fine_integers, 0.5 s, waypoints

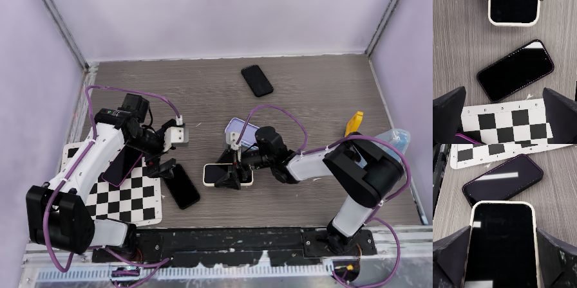R 203 34 76, -1 96 -27, 99 -3 -13, 75. L 215 163 144, 0 -66 -75, -100 -1 1, 89. Camera -202 12 948, 50 3 -86, -2 -100 -4
20291,3383,7628,-14750,-12964,-9721,7488,21550,16292,14443,18116,-17835,6711,8892

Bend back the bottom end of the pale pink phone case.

21277,6915,11410,-13399,-12909,-11129,6014,21555,16300,14448,18126,-17828,6709,8914
